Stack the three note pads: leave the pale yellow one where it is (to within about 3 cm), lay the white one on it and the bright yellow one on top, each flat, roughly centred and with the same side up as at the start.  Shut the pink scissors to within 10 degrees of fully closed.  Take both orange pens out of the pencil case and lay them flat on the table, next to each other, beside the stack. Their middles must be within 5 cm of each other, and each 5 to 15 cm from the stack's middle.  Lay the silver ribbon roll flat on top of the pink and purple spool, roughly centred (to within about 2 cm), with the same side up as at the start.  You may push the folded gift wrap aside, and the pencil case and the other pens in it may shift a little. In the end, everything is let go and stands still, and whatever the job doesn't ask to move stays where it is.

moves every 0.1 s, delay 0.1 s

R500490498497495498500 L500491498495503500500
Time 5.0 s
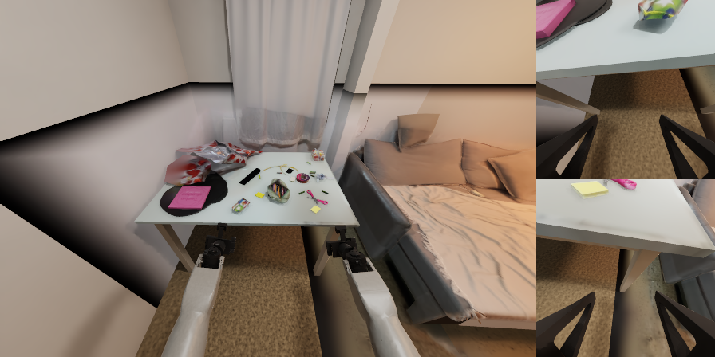C538 R586688360509562578599484501088e578657209 L442687364494562578599515495089e446657213 E500538

R502480496493491496500 L501481496490505499500
R507467496492487493500 L498468497487507499500
R513458498492487491500 L493466495489509499500
R513468499495492493500 L497469502492506500500
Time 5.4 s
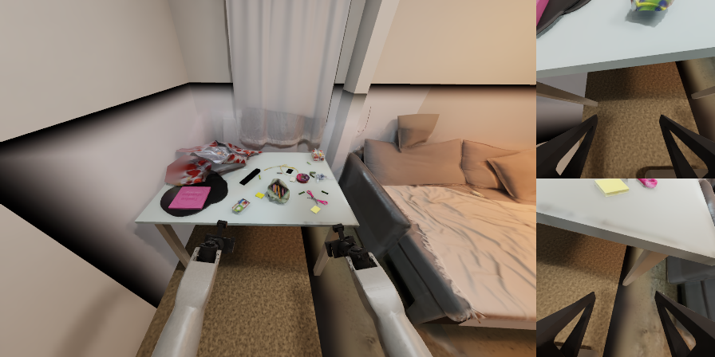C538 R585681359499571570597483518088e590652213 L445680362501573568599511487089e442652217 E500538

R511466500495491494500e539477511 L497469498487506501500e341415547
R503467496493487494500e489489509 L498468494480508500500e332389565
R501476497494491495500 L493472492481507501500e348392563
R509470499493492494500e451503515 L488467488475509502500e344373577
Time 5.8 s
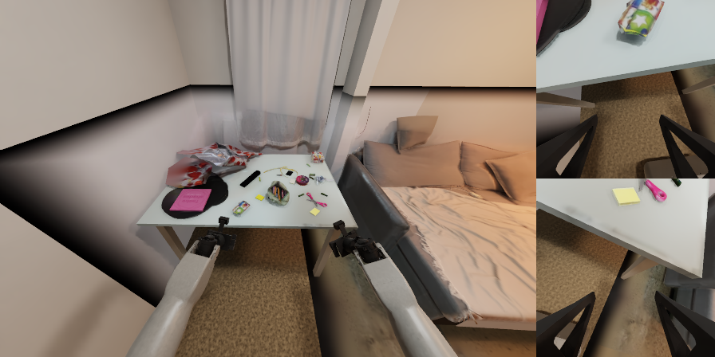C538 R584682356496577564592478534088e596656214 L445683361507575565598508480089e418653220 E500538

R496469495489487496500e463503523 L483468482469511503500e343353590
R497469494487483494500e494497528 L485470476466514504500e352340596
R507466496486482491500e524489532 L484469471464517506500e363327601
R514469499487481490500e543483534 L484470469466521509500e377326598
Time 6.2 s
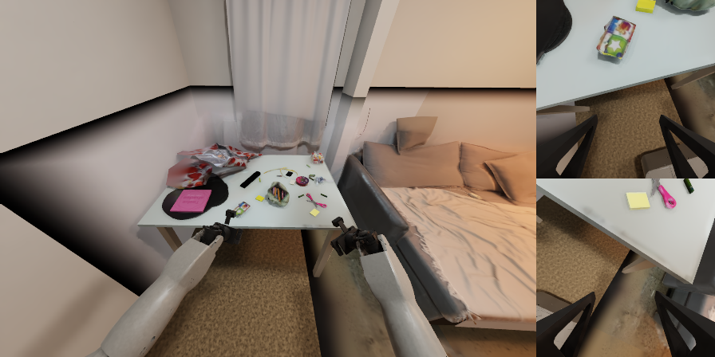C538 R586671356490584553585480549088e592651222 L459671367516578560595504469089e406636235 E500538

R517474501488481489500e549479534 L484472466469525511500e390326594
R519479504489483489500e546478531 L489477464470529512495e404328592
R516485504490485491500 L494480463472532514495e417334590
R512488502490485492494 L499483463474536515494e430340589
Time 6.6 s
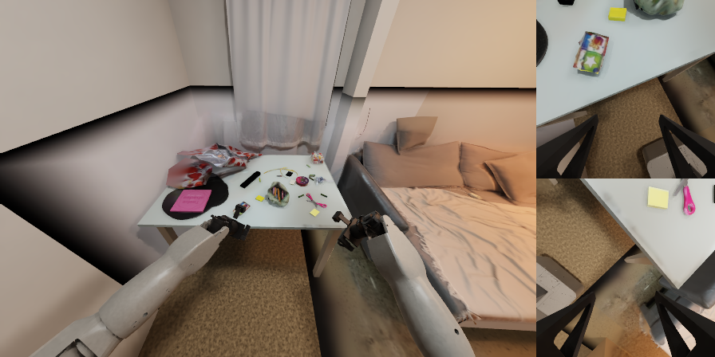C538 R589663355488593534567483572088e607645234 L469666368523582553589504455086e397625248 E500538

R512488502491485492494 L504484463476539515500e442345589
R514487502491486491494 L510486464478542516500e453349590
R515487503491486491500 L515487466479546516500e465354591
R515486504491485492500 L521487467481549517495e476360592
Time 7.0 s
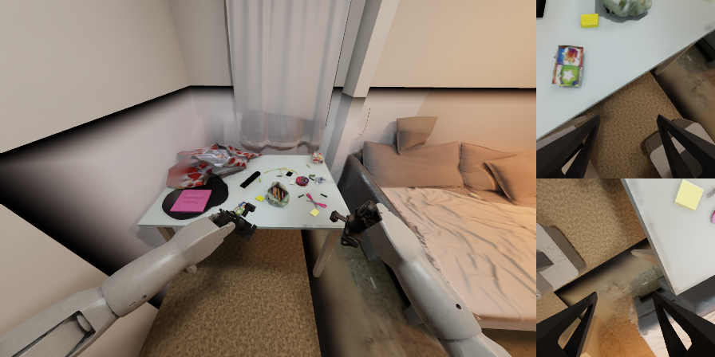C538 R589661354490598516549490587082e618637243 L479663366529584545581504441082e392614259 E500538

R513487503490485492500 L527488469482552517495e487366592
R514487503492488493495e549449527 L532488471484555518495e498372593
R519485504493489493495e545449526 L537487474486557518500e508379593
R520485506497494494500e532461517 L542486476488560518500e519387593
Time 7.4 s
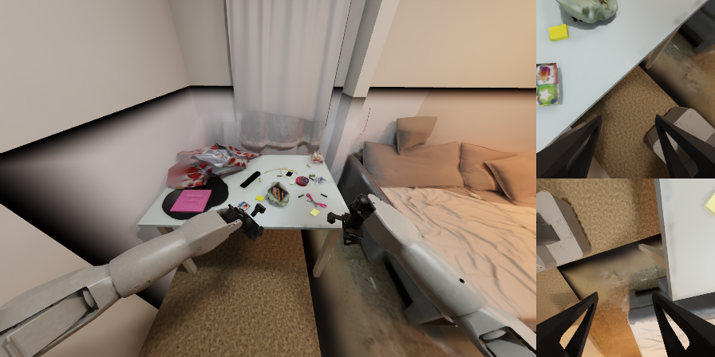C538 R589660352496600501530500595079e630625253 L488662363535587536568503427076e391605269 E500538

R516487507500498497500e521474509 L547486478489562518500e529395592
R510491505 L553485480491563518494e539403591
R506496502 L559484482492565518494e548413589
R503501498e511487501 L561484484494565518495e557422585
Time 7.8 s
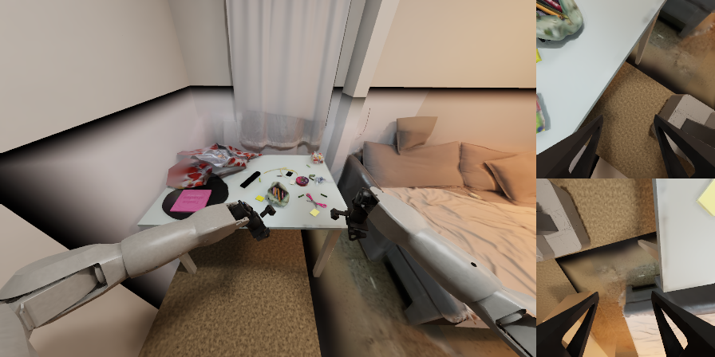C538 R594656355499600500527500596077e638616257 L498661360540588524548502412071e394595280 E500538

R503500499e513484502 L560483487495563518500e562433579
R506496500 L549484490496554517500e556446566
R507490506 L545484493498548515500e555458556
R500498501 L540484497499540512500e550471543
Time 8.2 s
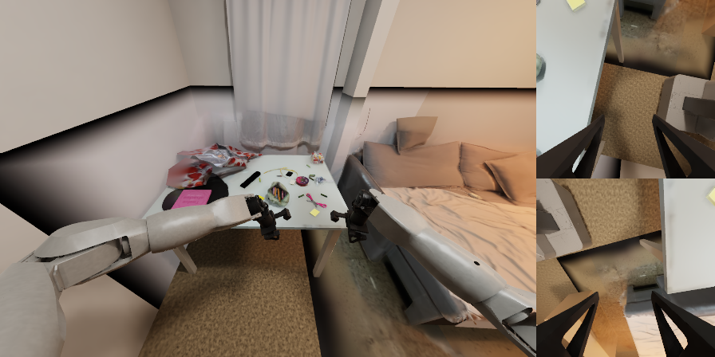C538 R594657354499600500527501596077e640613257 L512659357539592505510501401068e403586293 E500538

R497504496e510484503 L535485502501528508500e541485530
R498503497e512482504 L528489503501515503500
R504496501 L515497498500506500500
R505490507 L505502497499503500495e505509499
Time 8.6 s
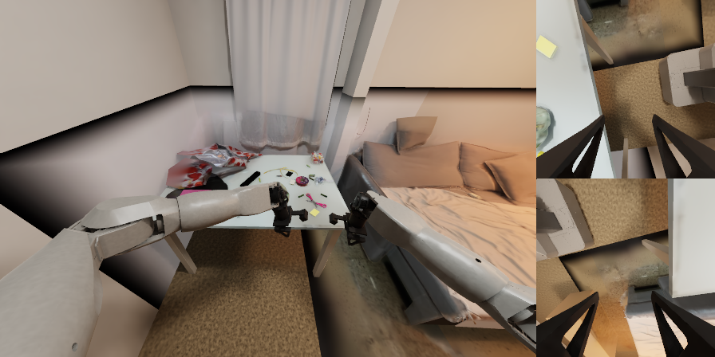C538 R593659353499600498526502597077e643610258 L524654357531595494477502403068e417580304 E500538

L505500499499504500495e505512498
R496505495e508487503 L508501497499504500500
R497504496e508486503 L509502496499504500500
R503497500 L512499496499505500500
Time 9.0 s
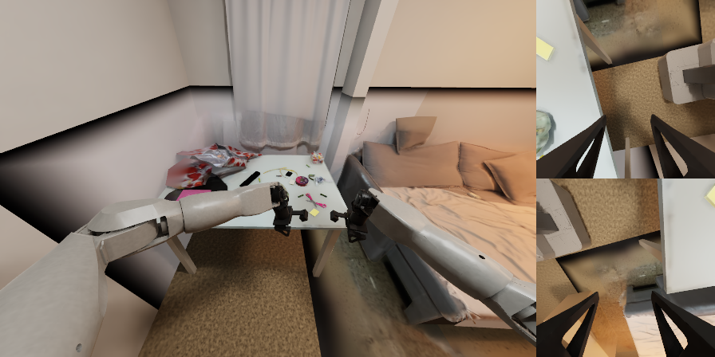C538 R593659353499600498526502597077e644608259 L525655358530595493473501404064e419583304 E500538

R504491506 L511498497499505500500
L507499498500503500500e506509499
R498504497e505491502 L504497500e502509497
R498503498e504492502 L502500498
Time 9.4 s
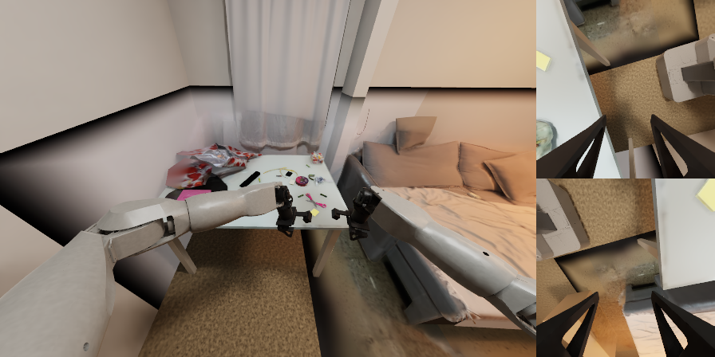C538 R594656355500600500527500596077e645606259 L528654357529595491468501405064e422584305 E500538

R500498500 L500504494
R501494503 L500502496
L501500498
R500501498 L501499498
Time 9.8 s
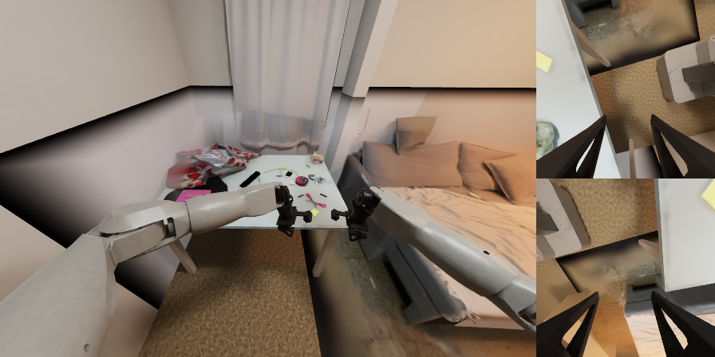C538 R594656355499600500527500596077e646605260 L528655357529595491468501405064e422585304 E500538

R499502498
hold
hold
B505499501
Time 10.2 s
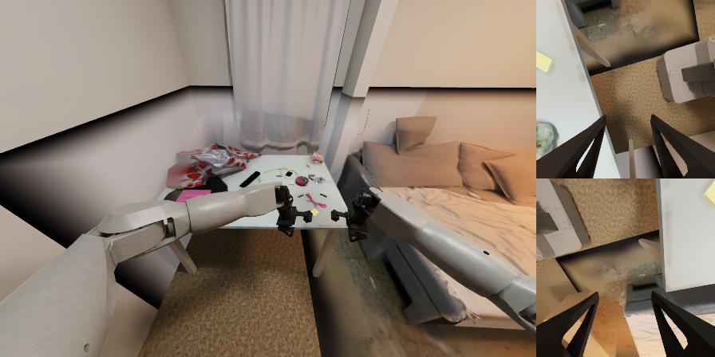C538 R594657354499600500527501596077e646604260 L528655357529595491468501405064e422585305 E500538

B510498501
B515498500
B518497500
B519496500
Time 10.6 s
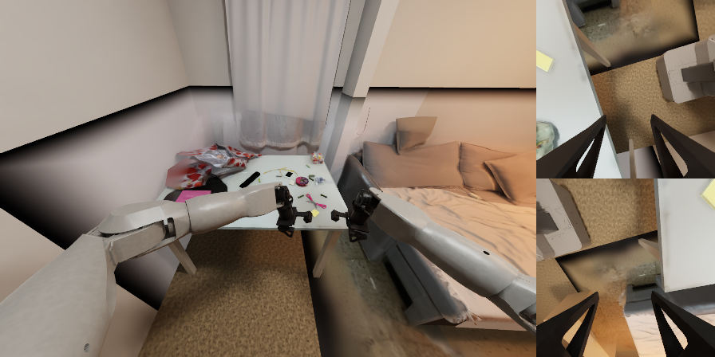C538 R591658353499600499527501596077e643605258 L526656355529595490468500405064e419586304 E500538

B520496500
B520496500
B520496500
B520496500
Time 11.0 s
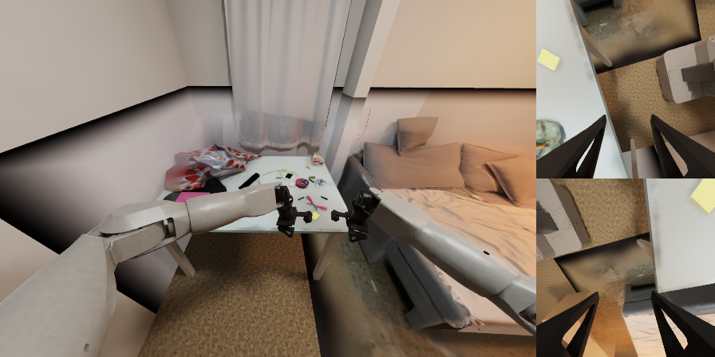C538 R593661353499600500527501596077e645608258 L527658356529595490468500405064e421589304 E500538

B519496500
B519496500
B519496500
B520496500
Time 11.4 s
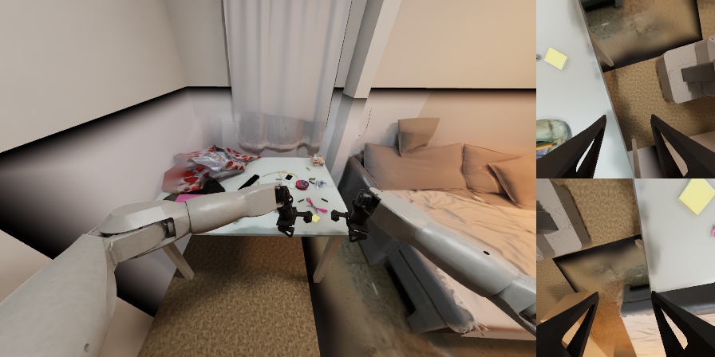C537 R593660355499600500527501596077e645607260 L527658357529595491468500405064e421588305 E500538

B520495500
B520495500
B520495500
B519496500
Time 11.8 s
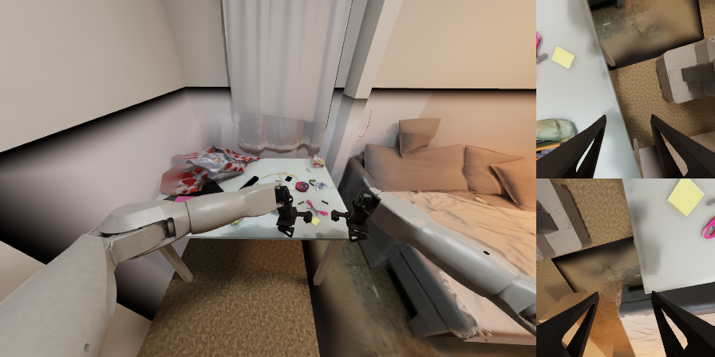C538 R594659356499600500526501596077e647606261 L528656358529595491468500405064e422587305 E500538

B519496500
B519496500
B519496500
B520496500
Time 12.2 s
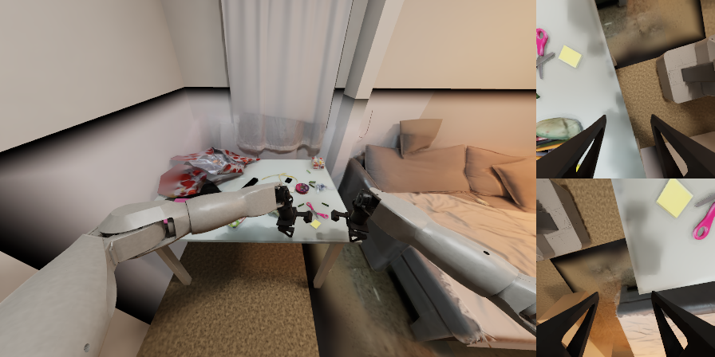C538 R592660356499600500526501597077e645607262 L526658358529595491469500405064e421588305 E500538

B520496500
B520496500
B520496500
B520496500
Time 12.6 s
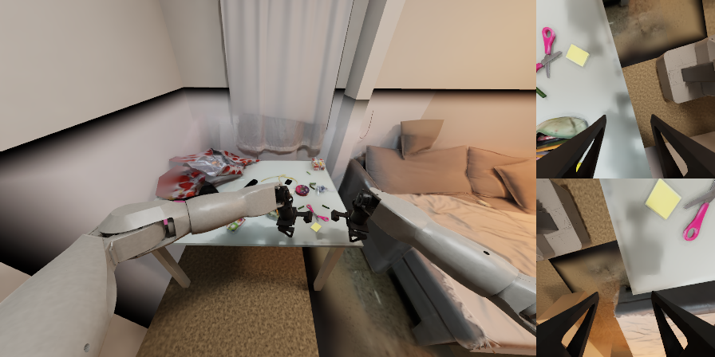C538 R596661356499600500526501596077e649608261 L531658358529595491468500405064e424589306 E500538

B519496500
B519495500
B519495500
B520495500
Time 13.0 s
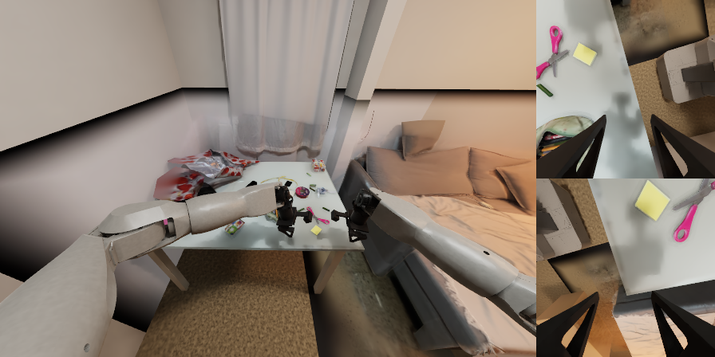C538 R589662354499600500527501596077e641609259 L523660357529595490468500405064e417590305 E500538

B520496500
B520496500
B520496500
B519496500
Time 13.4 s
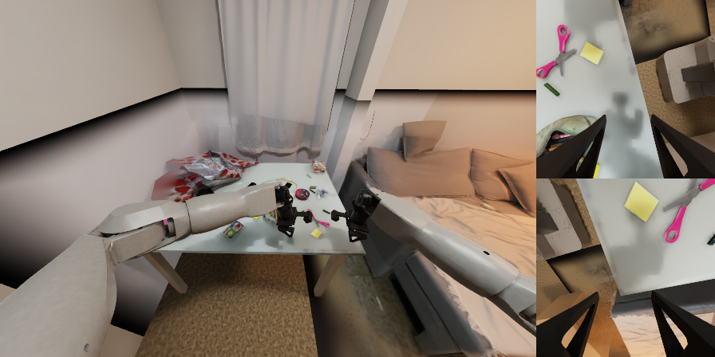C539 R595664355499600500527501596077e647611260 L530661357529595490468500405064e423592306 E500538

B519496500
B519496500
B520496500
B520496500
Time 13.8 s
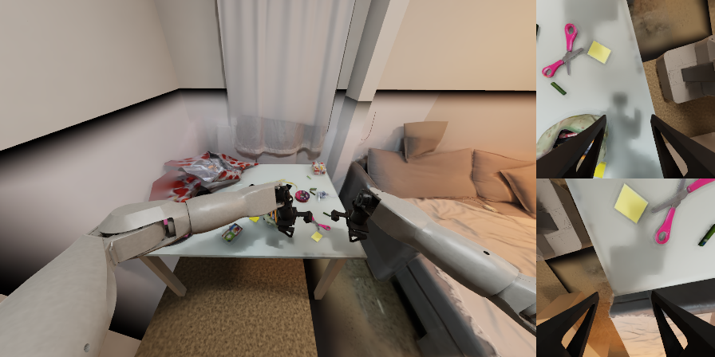C538 R592660355499600500525501597077e645607261 L526657356530595491469500405064e421588302 E500538

B520495500
B520495500
B519495500
B519496500
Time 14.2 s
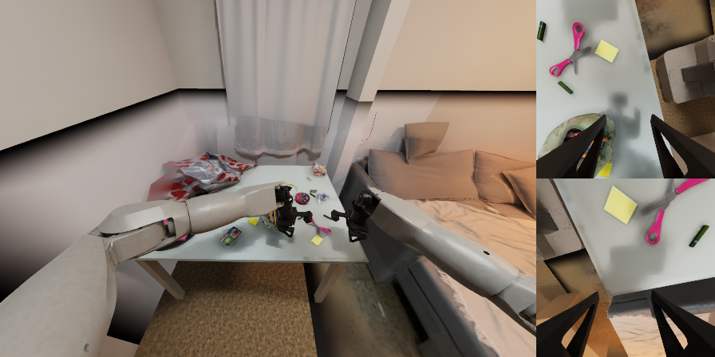C538 R592661353499600500527501596077e644608258 L526659355529595491468500405064e420589303 E500538

B519496500
B519496500
B520496500
B520496500
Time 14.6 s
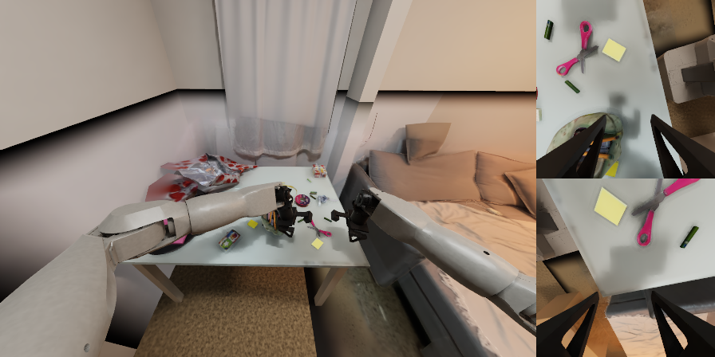C538 R596659356499600500526501596077e649606261 L530657358529595491468500405064e424587305 E500538

B520496500
B520496500
B520496500
B519496500
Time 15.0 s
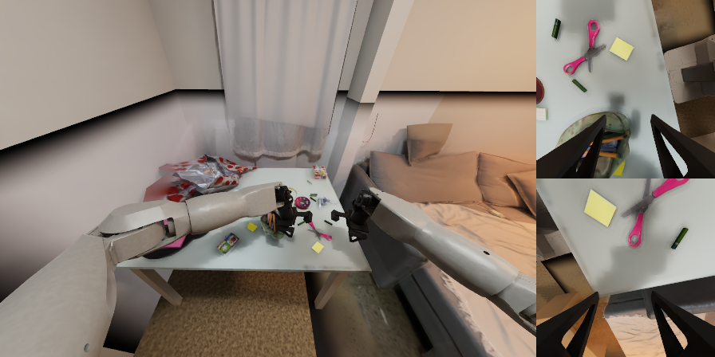C538 R594659353499600500526501597077e647606259 L528657355529595491469500405064e422587302 E500538

B519496500
B519495500
B520495500
B520495500
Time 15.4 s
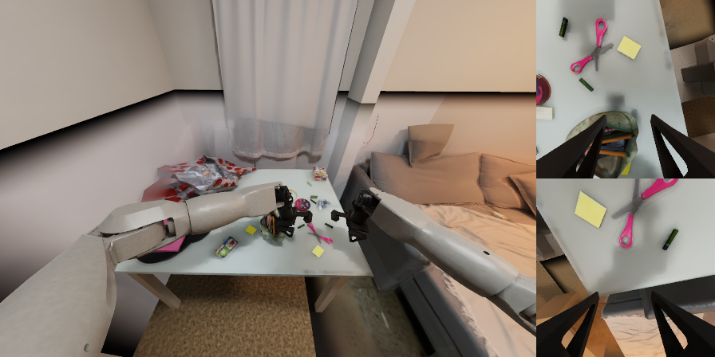C538 R592661352499600500526501597077e645608258 L526658354529595491469500405064e420589301 E500538

B520496500
B520496500
B519496500
B519496500
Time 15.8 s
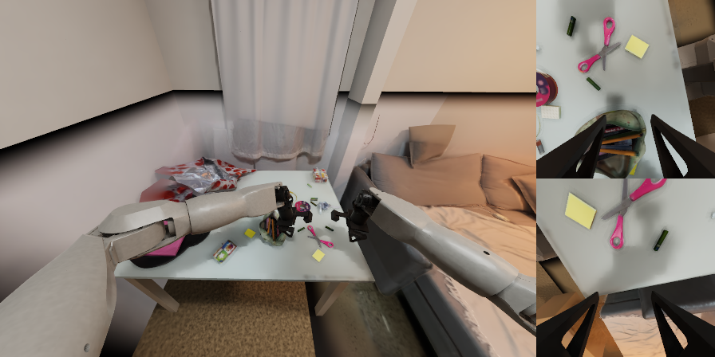C538 R593661352499600500527501596077e644608258 L527659355529595490468500405064e420589303 E500538

B519496500
B520496500
B520496500
B520496500
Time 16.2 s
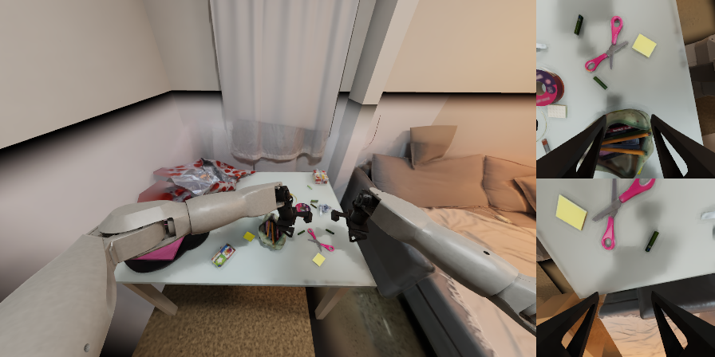C537 R593661355499600500526501596077e645608260 L527659357529595491468500405064e421589304 E500538

B520496500
B519496500
B519495500
B519495500
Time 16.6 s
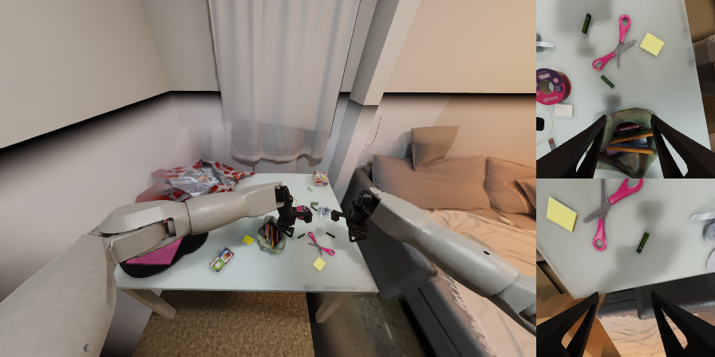C538 R589662354499600500527501596077e641609259 L523660356529595491468500405064e417590304 E500538

B520495500
B520496500
B520496500
B520496500
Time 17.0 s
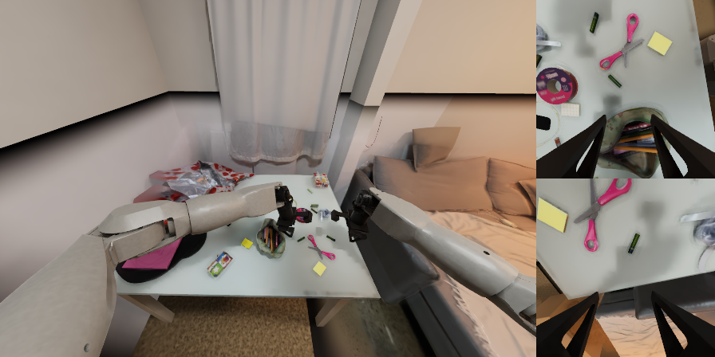C538 R592661354499600500527501596077e643608259 L526658357529595490468500405064e419588306 E500538

B519496500
B519496500
B519496500
B519496500
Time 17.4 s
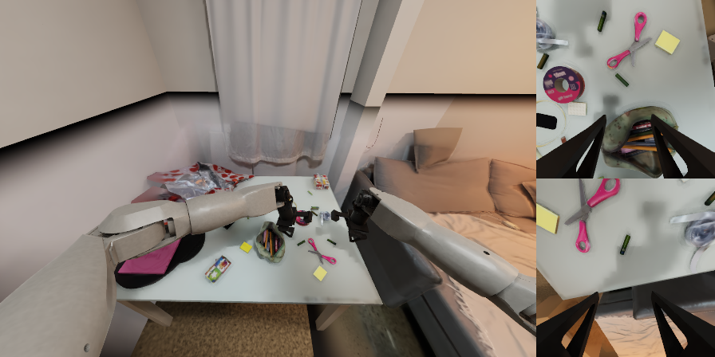C538 R594659353499600500527501596077e646606258 L528656355529595490468500405064e422587303 E500538

B520496500
B520496500
B520496500
B520495500
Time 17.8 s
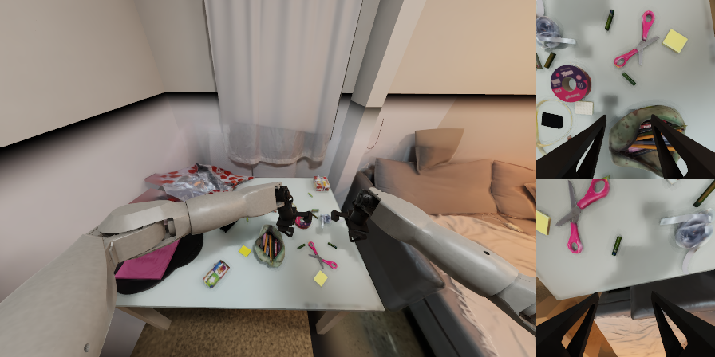C538 R595662349499600500526501596077e647609255 L529660351529595491468500405064e423590299 E500538

B520495500
B519495500
B519496500
B519496500
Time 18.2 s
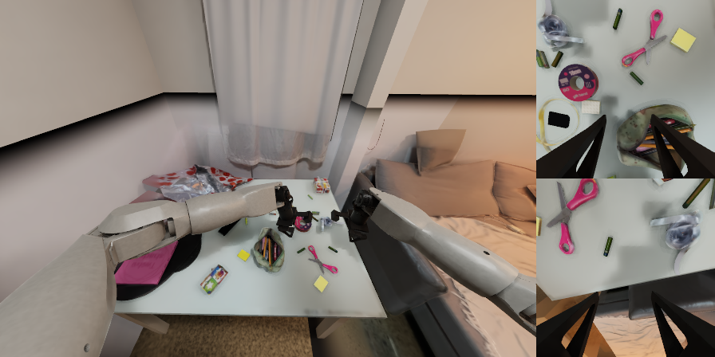C538 R594657357499600500526501597077e647604262 L529654359529595491469500405064e423585306 E500538

B520496500
B520496500
B520496501
B520496500
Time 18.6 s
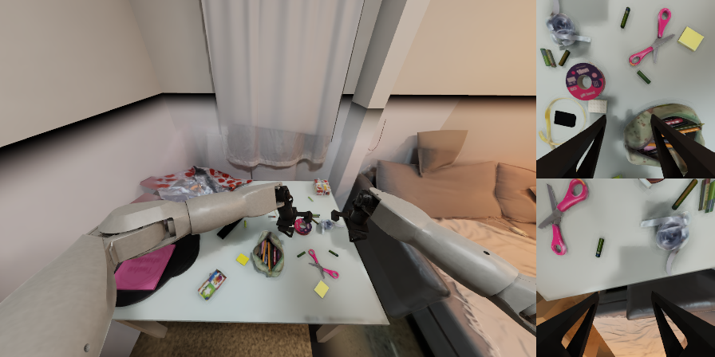C538 R597660353499600500527501596077e649607258 L531657355529595491468500405064e424588303 E500538

B519496500
B519496500
B519496500
B520495500
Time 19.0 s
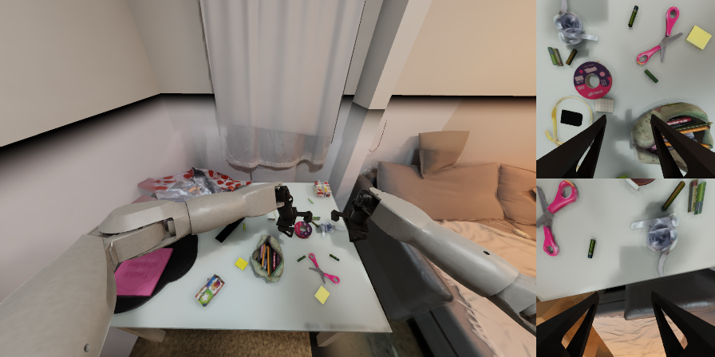C538 R594659353499600500527501596077e646606258 L528656355529595490468500405064e422587303 E500538

B520495500
B520495500
B520496500
B520496500
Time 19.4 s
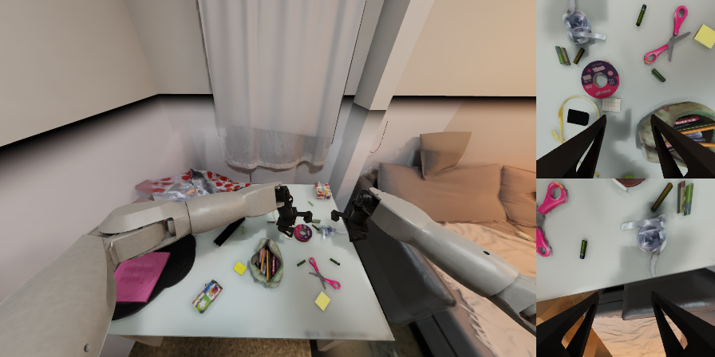C538 R596660352499600500526501597077e649607258 L530657354529595491469500405064e424588301 E500538

B519496500
B519496500
B514496500
B510497500
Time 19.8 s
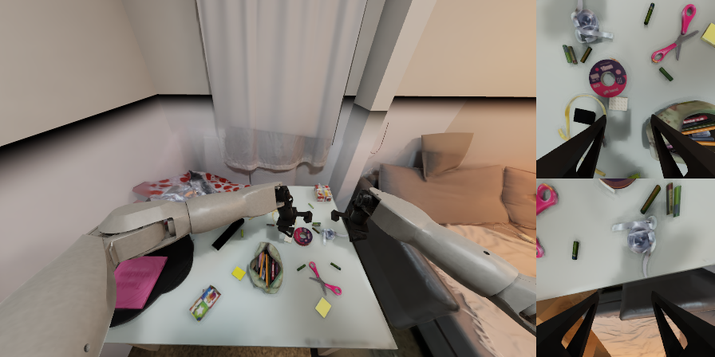C538 R594660354499600500525501597077e648607260 L529658355530595491470500405064e423588301 E500538

B505498500
hold
hold
hold
